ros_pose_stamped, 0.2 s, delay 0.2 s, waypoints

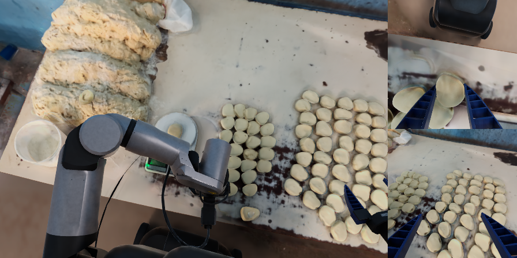R 341 -408 212, 76 32 -57, 39 -92 0, 102. L 237 -18 16, -18 -4 -98, -22 97 0, 45. Camera 191 19 892, 28 7 -96, 24 -97 0
right_pose: {position: {x: 0.3412, y: -0.4083, z: 0.2122}, orientation: {x: -0.868, y: -0.175, z: -0.455, w: 0.090}}
right_gripper: {position: 0.1022}
left_pose: {position: {x: 0.2370, y: -0.0180, z: 0.0163}, orientation: {x: 0.113, y: -0.989, z: 0.011, w: 0.094}}
left_gripper: {position: 0.0448}

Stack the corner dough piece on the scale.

left_pose: {position: {x: 0.2377, y: -0.0164, z: 0.0502}, orientation: {x: 0.109, y: -0.989, z: 0.011, w: 0.095}}
left_gripper: {position: 0.0367}
